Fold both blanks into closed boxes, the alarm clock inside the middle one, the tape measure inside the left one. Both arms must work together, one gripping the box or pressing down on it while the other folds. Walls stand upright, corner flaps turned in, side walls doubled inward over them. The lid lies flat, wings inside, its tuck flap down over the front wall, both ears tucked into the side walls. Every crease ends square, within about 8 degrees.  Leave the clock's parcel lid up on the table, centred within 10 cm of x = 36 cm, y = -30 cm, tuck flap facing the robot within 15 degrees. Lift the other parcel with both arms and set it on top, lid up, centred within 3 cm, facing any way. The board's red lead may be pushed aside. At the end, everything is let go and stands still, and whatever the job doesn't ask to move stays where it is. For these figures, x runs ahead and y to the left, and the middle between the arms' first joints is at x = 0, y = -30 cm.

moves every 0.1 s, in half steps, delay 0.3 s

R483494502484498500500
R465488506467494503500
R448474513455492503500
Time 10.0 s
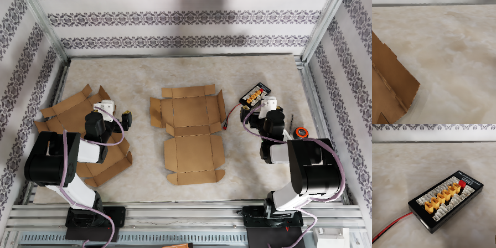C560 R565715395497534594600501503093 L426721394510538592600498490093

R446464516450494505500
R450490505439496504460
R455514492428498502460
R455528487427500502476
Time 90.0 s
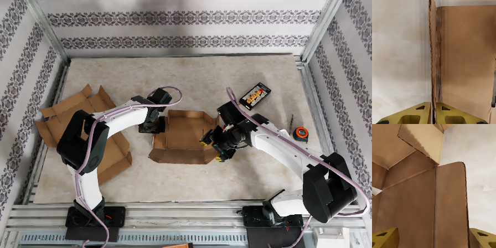C560 R514712347448585504569545444049 L464731379494596526600507496001

R508516506497480476500 L500500500501492498500
R508516506497472471500 L500500500501492498500
R512522499496468469500 L500500500501492498500
R515526490496468466500 L500500500501494498500
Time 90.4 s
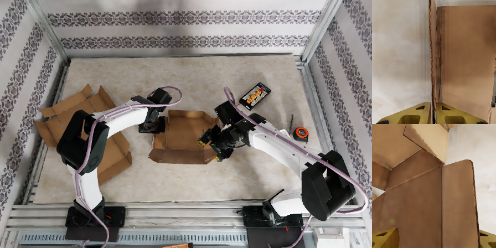C560 R512712349449586504570545445049 L464731379494596526600507496001

R516528486494468465500 L500500500501494498500
R516526486492468464500 L502500501501492498500
R518526487492468464500 L500500500501492498500
R519526485492466464500 L500500500501492498500
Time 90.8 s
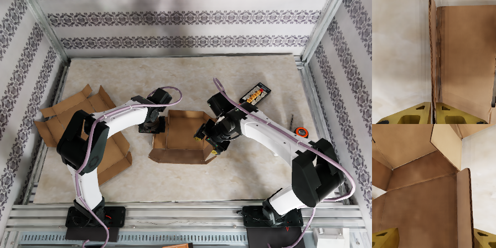C560 R510711352456590499580539455049 L464731379494596526600507496001

R521528482492466464500 L500500500501492498500
R523528483492466464500 L502500501501492498500
R523528483490466463500 L500500500501492498500
R525526484490466463500 L502500501501492498500
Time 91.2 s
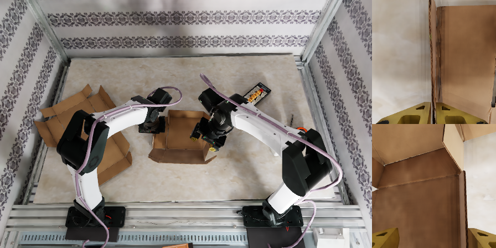C560 R508710352465593493589531466049 L464731379494596526600507496001

R526526482491466461500 L502500501501492498500
R529526479491466461500 L500500500501492498500
R531526480489466460500 L502500501501492498500
R533526481489466460485 L500500500501492498500
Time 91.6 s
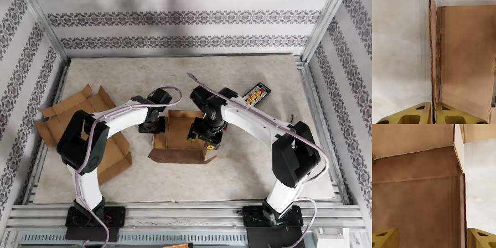C560 R507711353474596489594523476049 L464731379494596526600507496001

R533526481489466460485 L500500500501492498500
R534524479489466458492 L502500501501492498500
R535524478489464458500 L502500501501492498500
R535522480489474465500 L500500500501492498500
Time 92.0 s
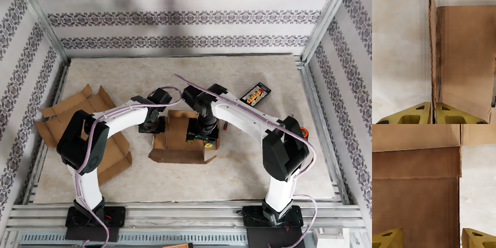C560 R506711352486598486599513491034 L464731379494596526600507496001

R538522480490484472500 L502500501502492496500
R537520481490490476500 L502500501501492498500
R534520482492492477500 L502500501501492498500
R534520484491492479500 L502500501501492498500
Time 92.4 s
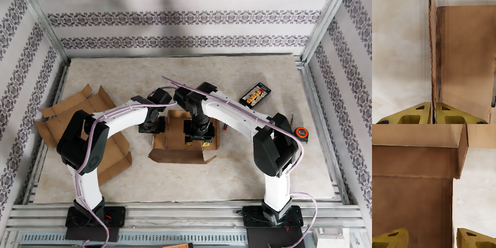C560 R505711352495599485600505500034 L464731379494596526600507496001

R534520484491492479500 L500500500501492498500
R529520484490492481465 L502500501501492498500
R523516487492494485465 L502500501501492498500
R515508490496498491488 L500500500501492498500
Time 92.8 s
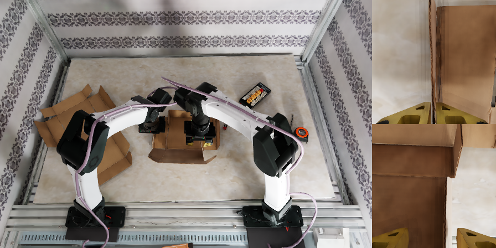C560 R507712351499599484600502502034 L464731379494596526600507496001

R500504496 L502500501502492496500
R500504496 L502500501502492496500
R500504496 L502500501502492496500
R500504496 L502500501502492496500
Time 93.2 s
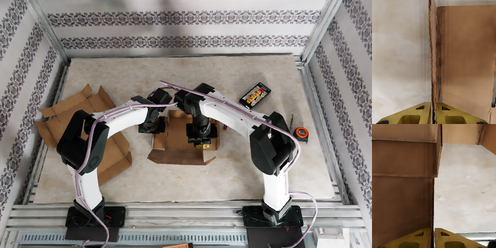C560 R510713350505598482600496504002 L464731379494596526600508496001

R503504495 L502500501502492496500
R503504495 L502500501502492496500
R502504496 L502500501502492496500
R502504496 L502500501502492496500
R502502496 L502500501502492496500
R504502497 L502500501502492496500
R503500499 L502500501502492496500
L502500501502492496500
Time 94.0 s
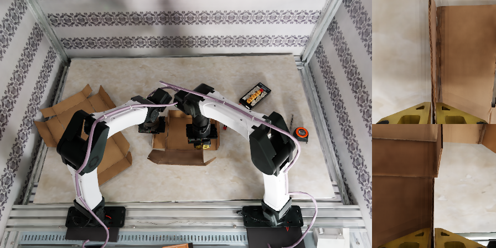C560 R510714350505598482600495505001 L464731379494596526600508496001

L502500501502492496500
L502500501502492496500
R503502499516500500499 L502500501502492496500
R505504496535500498499 L502500501502492496500
R503504495548500499499 L502500501502492496500
